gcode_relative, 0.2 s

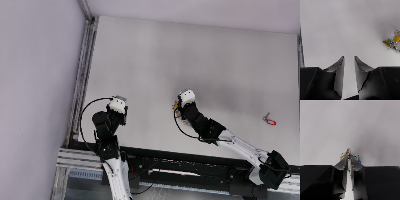R 295 68 168, 71 48 -51, 56 -83 0, 1. L 242 315 232, 87 -24 -43, -26 -97 2, 19. Camera 11 173 1369, 23 3 -97, 11 -99 0

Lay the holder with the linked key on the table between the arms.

T1 G91 G1 X-4.2 Y2.2 Z-1.3 A-0.3 B0.5 C-0.7 S0.0
T2 G91 G1 X0.0 Y0.0 Z0.0 A0.0 B0.0 C0.0 S20.1
